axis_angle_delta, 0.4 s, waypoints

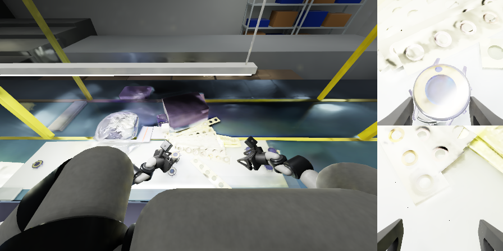R 425 -216 75, 47 51 -72, 71 -71 -4, 62. L 432 145 69, 59 -57 -57, -70 -72 -1, 46. Base. Camera 63 59 685, 70 1 -72, 0 -100 -1

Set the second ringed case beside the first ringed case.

right position: 2.0 -6.9 -0.8; rotation: -0.04 0.10 -0.99 24.5; gripper: 6.3
left position: 3.1 8.0 -0.1; rotation: 0.01 -0.01 1.00 23.5; gripper: 4.0
base: 0.0 0.0 0.0
